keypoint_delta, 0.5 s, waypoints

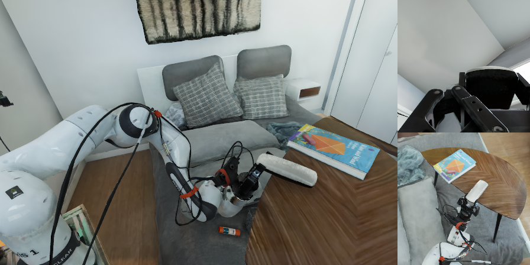R 173 374 440, 31 -92 -23, -59 0 -80, 61. Camera 404, -3 51 86, 100 6 0

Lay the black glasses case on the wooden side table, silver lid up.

R508520493476500466524500532
